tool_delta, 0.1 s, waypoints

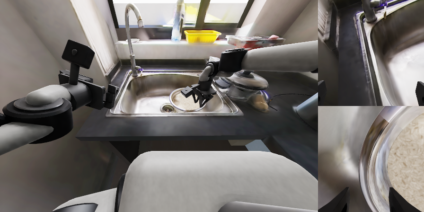R 213 333 341, 5 99 -13, -33 14 93, 39. L -188 169 260, 6 36 93, 95 28 -17, 89. Base. Camera 282, 0 72 70, 100 0 0

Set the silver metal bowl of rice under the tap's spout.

R500499510501500500499 B500500500
